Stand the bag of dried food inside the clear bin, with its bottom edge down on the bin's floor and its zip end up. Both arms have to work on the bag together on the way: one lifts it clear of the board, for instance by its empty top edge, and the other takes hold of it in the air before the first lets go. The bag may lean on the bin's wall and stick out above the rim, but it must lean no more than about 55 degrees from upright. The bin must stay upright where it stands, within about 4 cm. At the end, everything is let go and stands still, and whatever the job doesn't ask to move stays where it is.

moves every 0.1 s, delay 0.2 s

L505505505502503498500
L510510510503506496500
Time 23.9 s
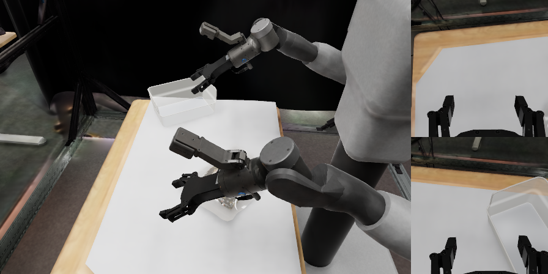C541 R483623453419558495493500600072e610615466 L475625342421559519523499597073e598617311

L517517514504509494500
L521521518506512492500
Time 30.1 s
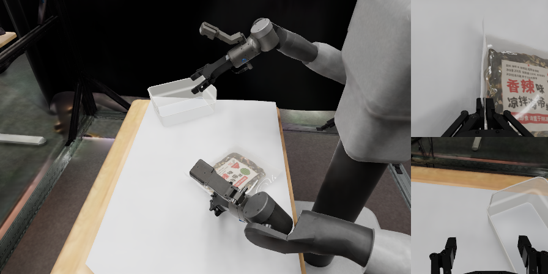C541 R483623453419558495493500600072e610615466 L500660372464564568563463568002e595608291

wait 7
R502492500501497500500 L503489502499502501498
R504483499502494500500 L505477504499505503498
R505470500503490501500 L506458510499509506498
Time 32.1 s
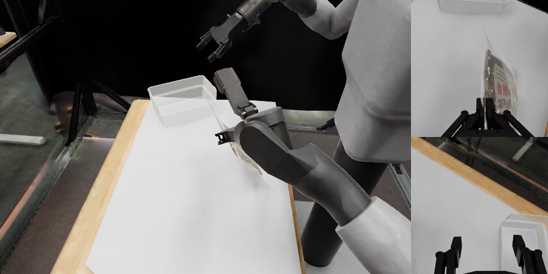C541 R494591447428560465447486584059e603587503 L509614390484562576595490528002e569596282

R511477494506488501500 L496462520498517512498
R512479490505487501494 L495464520498517512498
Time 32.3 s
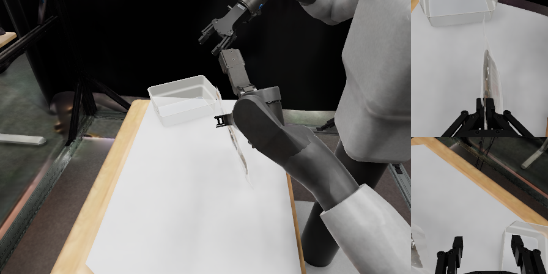C541 R496586445432561460439483578056e603577509 L509607394488563577598498517002e561591283

R511479489504487501500e501454513 L494465519498517512498
R511482488504488500494e501455511 L494466518498517511498
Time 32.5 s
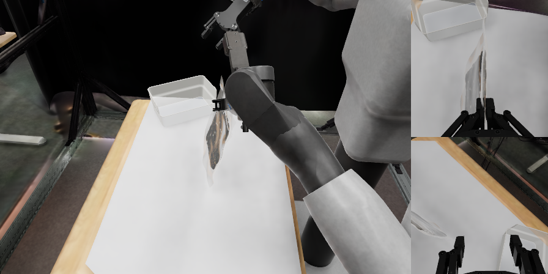C541 R499581442436562455432480571052e604568512 L508601398492564577600506505002e553587284

R512485489506488500500 L493466517498516511498
R513486485505487501494 L492467517498516511498
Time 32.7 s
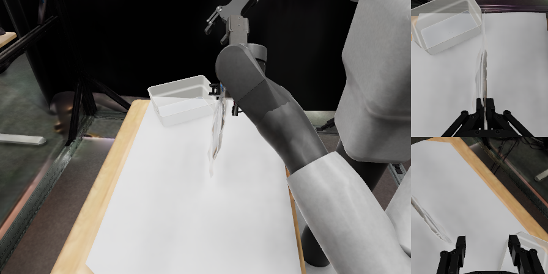C541 R501578439440563451426479563049e603561514 L507594401498565576599513492002e546582287

R511487485504489501495 L493471515499515510498e474468512
R508491489502493501500 L495479510499510508498e483473506
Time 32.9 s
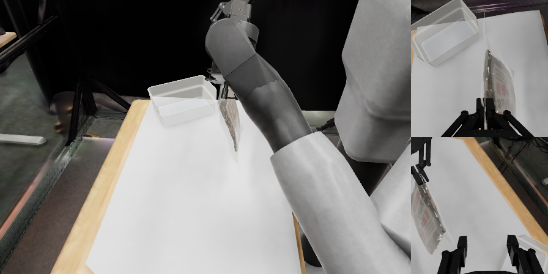C541 R504575436445565448420476555046e601558515 L506588405502566575596519480002e540576290

R507493489501493501495e493498500 L496486506499506506498
R508496488502492500500 L498489506499506504498
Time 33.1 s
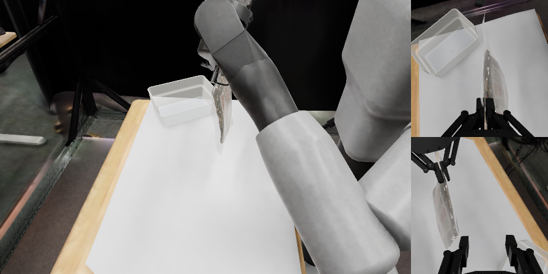C541 R506573434447565446417475550043e599558515 L504584407504567574593524473002e536572292

R507496489502494500500 L499490505499505503498
R505496491501495501500 L499491504500504503498e495483499
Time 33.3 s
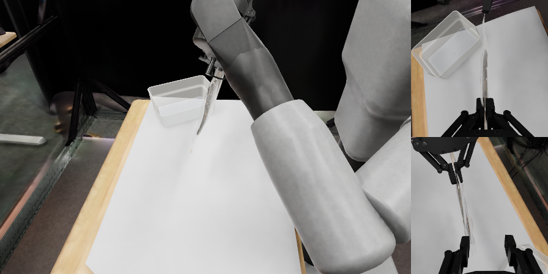C541 R508572432451567444414474544040e598558515 L504583408505567574592526469002e534569293

R504497494501496501500 L500493503501503502498e497483496
R504498494501497500500 L498496500
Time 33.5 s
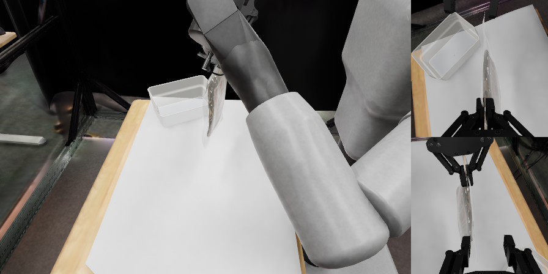C541 R509572430452567443413473541039e596559515 L504581409507567574590527467002e533566293

R504499493501497500500 L500498500
R504499493501496500500e497495501 L501498501
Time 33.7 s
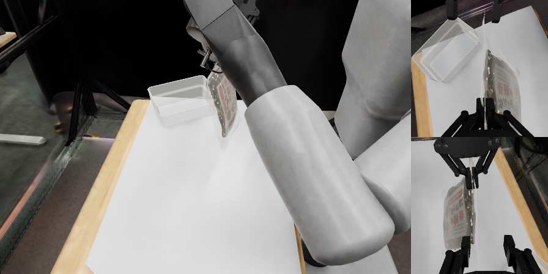C541 R510571429453567442412473539039e595559514 L503581409507568573590528466002e533564293

R505499493501496500500e498493501 L501497501e499490497
R503499496 L501498501e499488496
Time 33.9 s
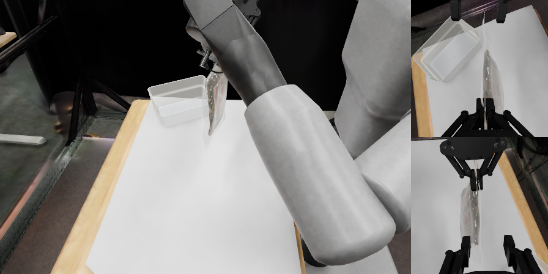C541 R511571427455567441411473536039e594558514 L503581409506568573590528466002e533564293

R502500498
hold
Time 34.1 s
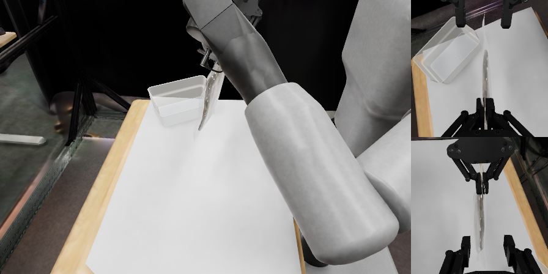C541 R511571426456568441411472535039e594558514 L503580409506567574590529466002e533562292

hold
hold
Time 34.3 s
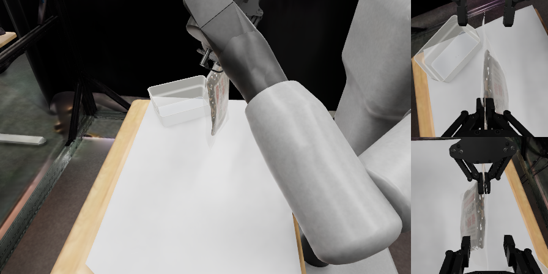C541 R511571426456568441410473535039e594558514 L503580409506567574590529466002e533562292

hold
hold
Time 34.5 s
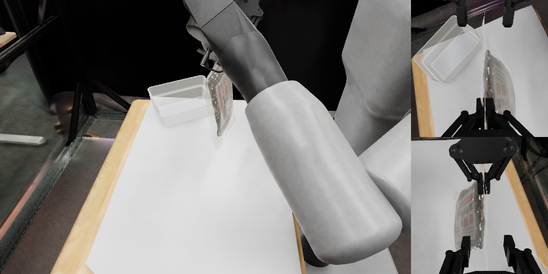C541 R511571426456568441410473535039e594558514 L503580409507567574590529466002e533562292

hold
hold
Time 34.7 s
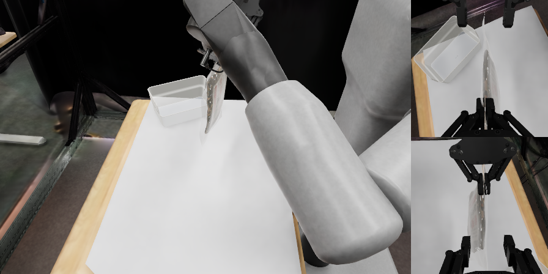C541 R512571426456568441410472535039e594558514 L503580409506567574590529466002e533561292

R496508492500500500490
R492515486500499501490
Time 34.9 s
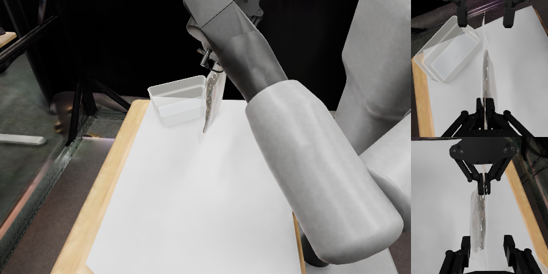C541 R512571426456568441410472535039e593558514 L503580409506567574590529466002e533561292

R494516484500498500494
R497509491
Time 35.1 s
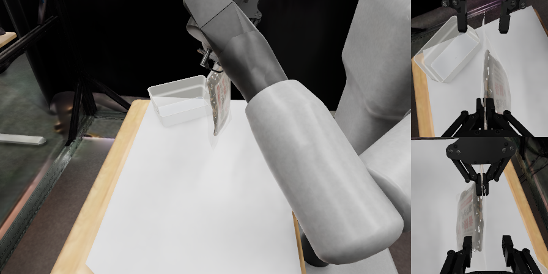C541 R510574424455568441411471535031e591560514 L503580409506567574590529466002e533561292

R497507492500500500492
R495507493500500501492
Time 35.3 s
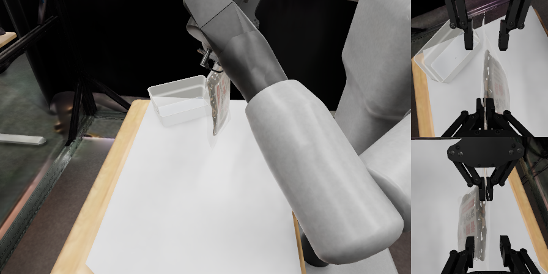C541 R509576421457568441410472534030e589562513 L503580409506567574590529466002e533561292

R497508492500499500495e494499499
R497506493e495497500
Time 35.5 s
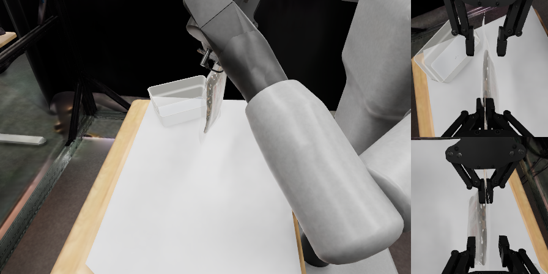C541 R508577420456568441411471534024e587562513 L503580409506567574590529466002e533561292

R497505495
R497505495
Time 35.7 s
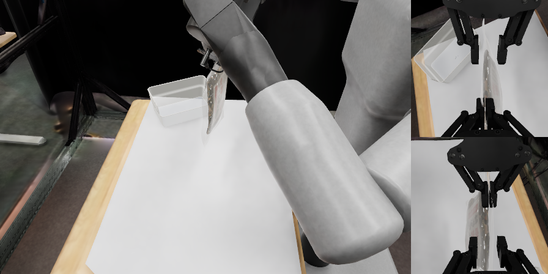C541 R508579419456568441410471534023e586562512 L503580409506567574590529466002e533561292

R497505495
R497505495
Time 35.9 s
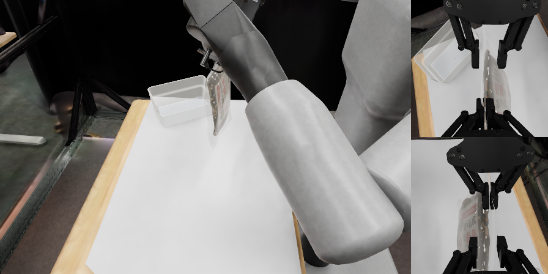C541 R507580418456568441410471534023e586563512 L503580409506567574590529466002e533561292

R497504497
R498502499500500500477e500496501
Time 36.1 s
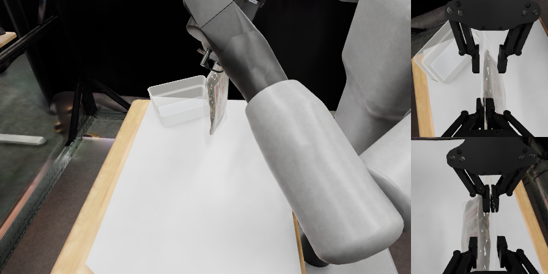C541 R507581417456568441410471534023e585563512 L503580409506567574590529466002e533561292

R499500500500501500477e501495501
R500499501500500500489
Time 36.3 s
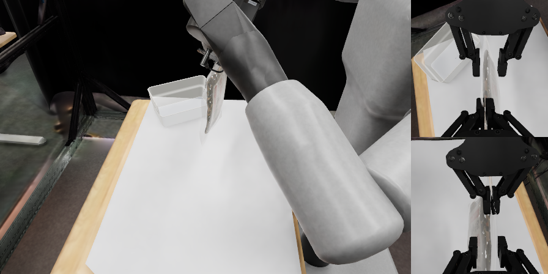C541 R506581416456568441410471534011e584563512 L504580409507567574590529466002e533561292

L498500499
L497500499
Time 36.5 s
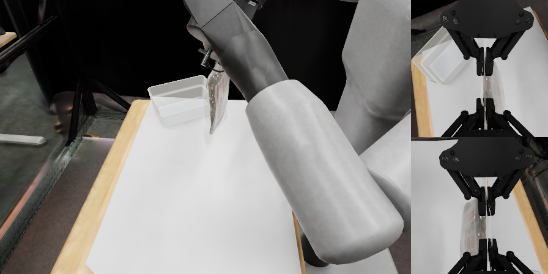C541 R506581417455567441411471534002e584562512 L504580409507567574589529465002e533561292

L497500499
L497500499
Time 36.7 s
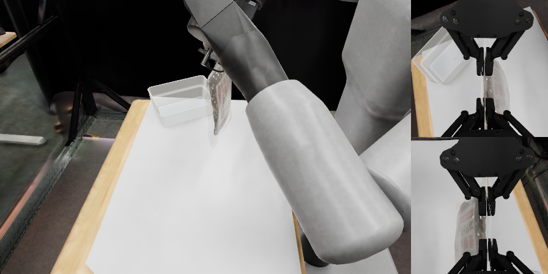C541 R506581417455567441411471534002e584562512 L504580409507567574589529465002e533561292

L497500499
L497500499
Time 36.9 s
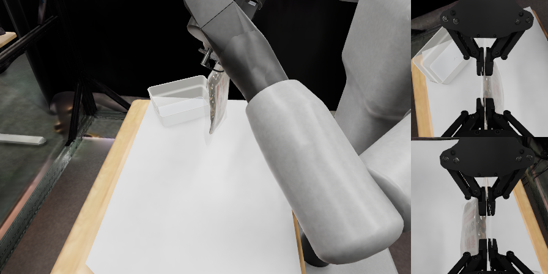C541 R506581417455567441411471534002e584562512 L504580409507567574589529465002e533561292

L497500499
L497500499
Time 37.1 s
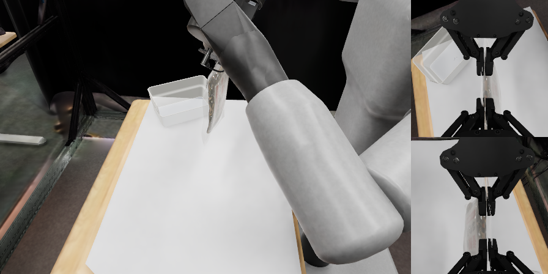C541 R506581417455567441411471534002e584562512 L504580409507567574589529465002e533561292

L497500499
L497500499
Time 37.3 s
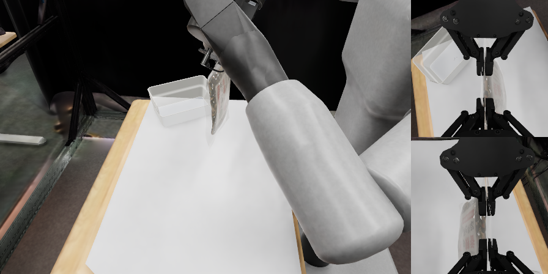C541 R506581417455567441411471534002e584562512 L504580409507567574589529465002e533561292

L497500499
L497500499
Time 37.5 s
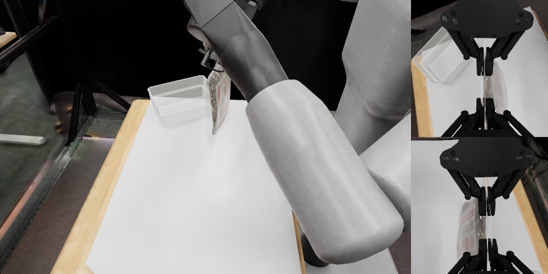C541 R506581417455567441411471534002e584562512 L504580409507567574589529465002e533561292

L497500499
L497500499
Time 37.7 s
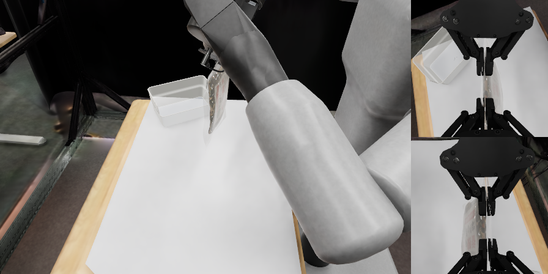C541 R506581417455567441411471534002e584562512 L504580409507567574589529465002e533561292

L497500499499499501527
L497500499499499501527
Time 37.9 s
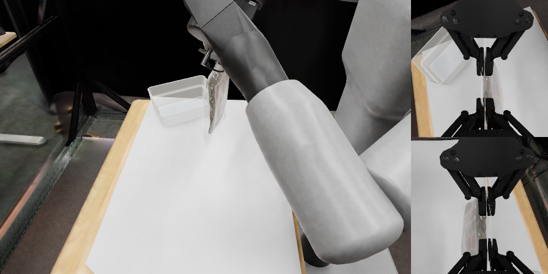C541 R506581417455567441411471534002e584562512 L504580409507567574589529465002e533561292

L499500500500500500520
hold
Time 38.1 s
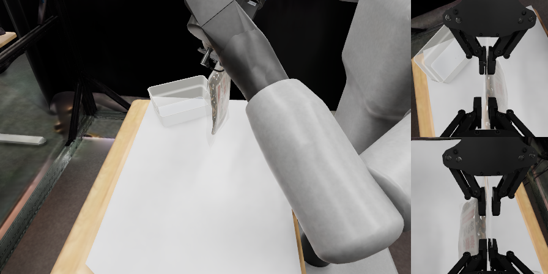C541 R506581417456568441410471534002e585562512 L503580409506568573589529466025e532561292

hold
L502501500
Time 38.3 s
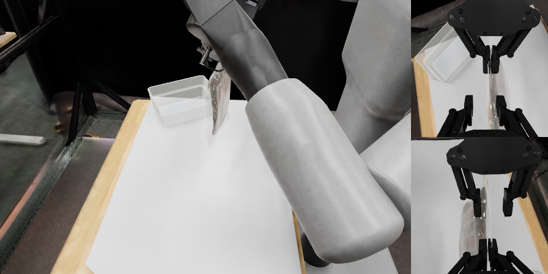C541 R506581417456568441410472534002e585562512 L503580409506567574589529466028e532561292

hold
L500491489501498499505
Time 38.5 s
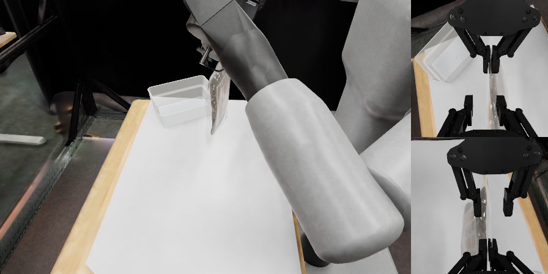C541 R506581417456568441410472534002e585562512 L503580409506567574589529466028e532561292

L498481477502497499505
L495480476502496499500
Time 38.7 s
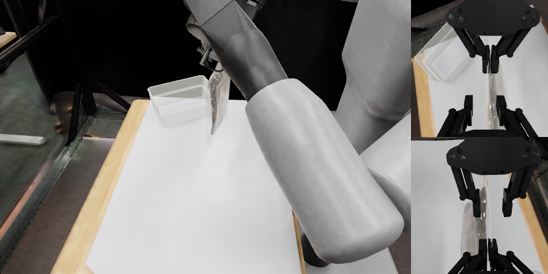C541 R506581417456568441410471534002e585562512 L504579407506567574590528467030e534561290

R495500510499503498499 L494480476504492498505
R490500519499505497499 L494479472506488496500e524496472
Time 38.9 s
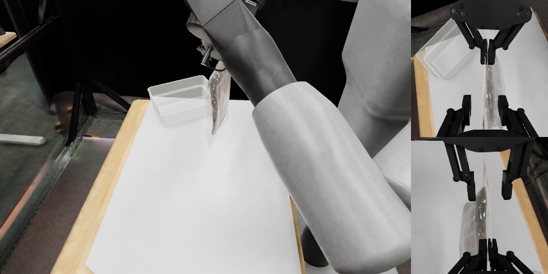C541 R506581417456568441410471534002e585562512 L503575402505566575591528470033e536560286

R491500518499504497499 L495487478505490497500e520497478
R490501521498505496499e509490504 L495493484504491498500
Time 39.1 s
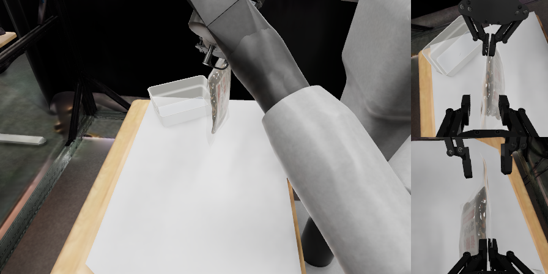C541 R504581420456568442411473537002e586561512 L502570397501562578594526479036e540559282

R486501529497507495499e511489504 L497493486505490497500
R483500535498508495499 L496493484505489497500
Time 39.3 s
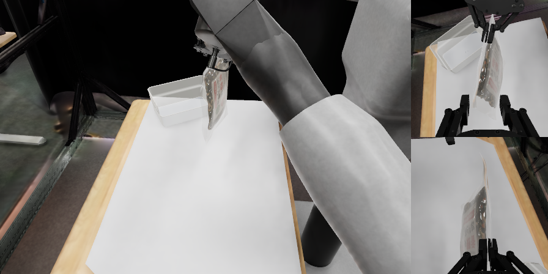C541 R503581423456568441411477539002e588560513 L501569394497560580596525485037e544559278

R485500533498507494499 L496495486506489497505
R484500533497508495499 L496496487506489496505
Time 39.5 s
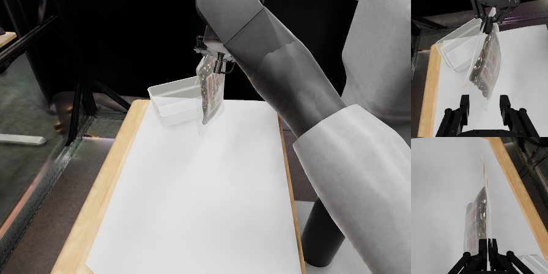C541 R500581430456569443413481545002e590558514 L500567391492557582597523494037e547560275

R484500534497508495499 L497497487505490496500
R485501534497508495499 L497498490504492497500
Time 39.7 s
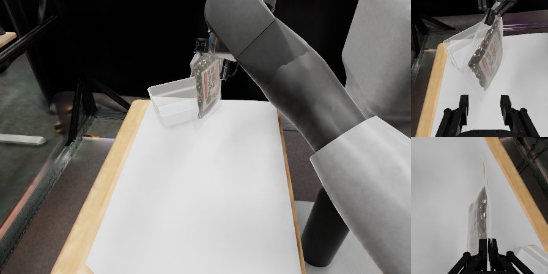C541 R496581437455570444415484550002e591557514 L499566388487553584598520503041e551561272

R484500534497508495499 L498499492503493498500
R485500533496507495499 L498499493503494498500
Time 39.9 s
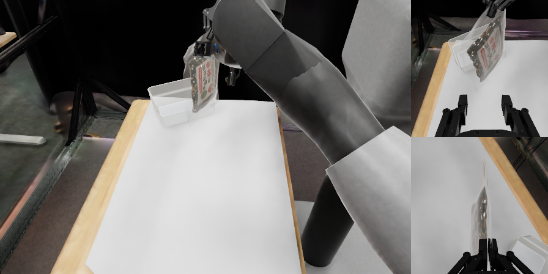C541 R493581444454570445417489555002e591557514 L499565386483550585598517510041e555561270

R484500533496508495499 L499500496501497499500
R484501533496508495499
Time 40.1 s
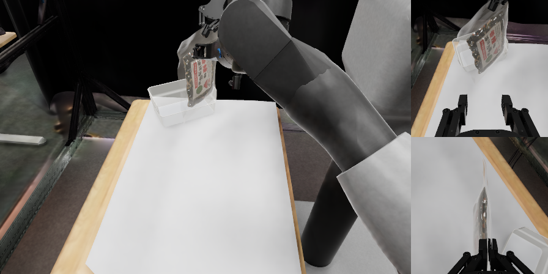C541 R491581450454570445419493559002e592556514 L498565385480549585598515514041e557561269

R485501532496507495499
R485501532496507495499
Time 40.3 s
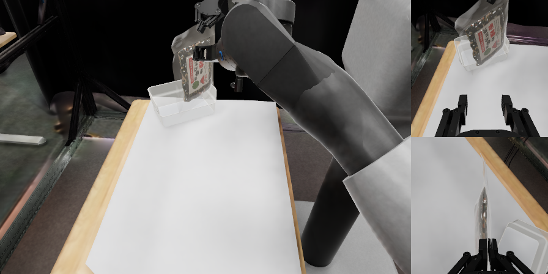C541 R487581458454570446423497564002e591556514 L498565384480549585598515515041e557561269

R484500532496508495499
R485500532495507496499
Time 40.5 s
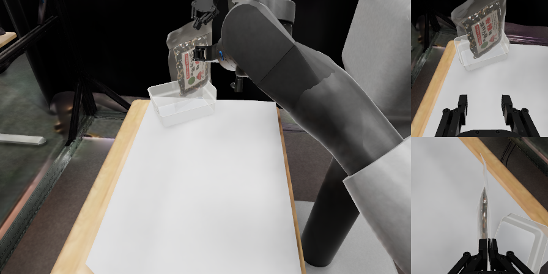C541 R484582464453571447426502567002e590556514 L498565384480549585598515515041e557561269

R486501530495507496499
R487501528496507496499
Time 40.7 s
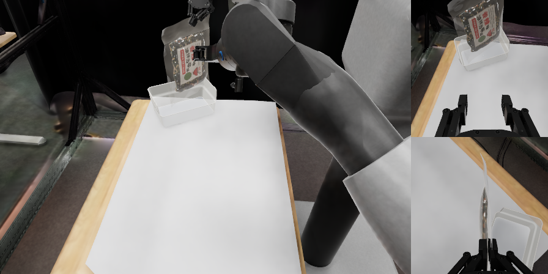C541 R481582471453570447430506571002e588556514 L498565384479549585598515515041e557561269

R489500521496505497499
R491500517497504498499
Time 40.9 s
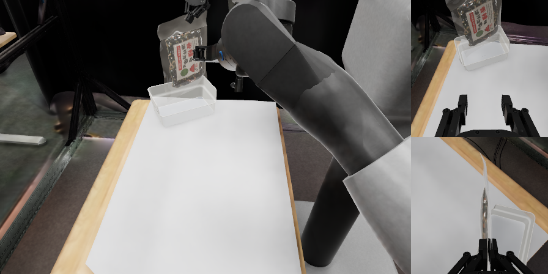C541 R479582477452570448434510574002e586556513 L498565384479549585598515515041e557561269

R494501512498503498499
R495500509498502498499
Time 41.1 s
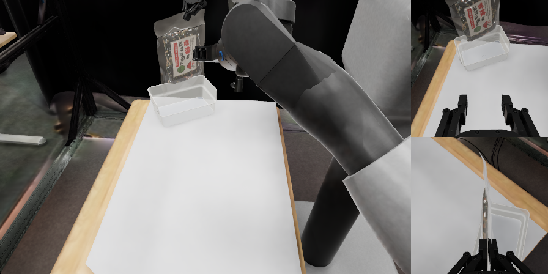C541 R477582481451570448436512576002e585556513 L498565384479549585598515515041e557561269

R495500508e496492500
R496500507498502499499e498491500
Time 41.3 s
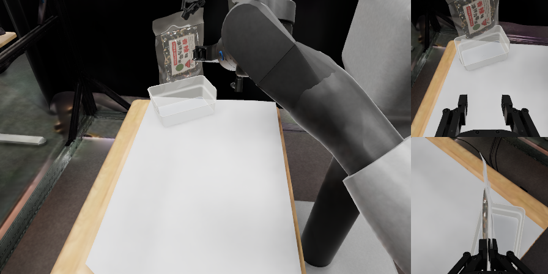C541 R476582483451570448437514577002e584556513 L498565384479549585598515515041e557561269

R497501508
R497501508499502499499
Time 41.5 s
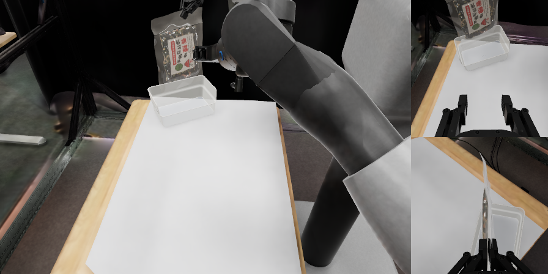C541 R475582484451570447438515577002e583555513 L498565384479549585598515515041e557561269

R497500507
R497500505499501499499
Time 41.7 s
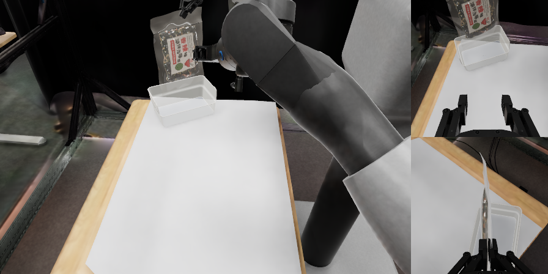C541 R474582486451570448440516578002e583554513 L498565384479549585598515515041e557561269

R498500503
hold
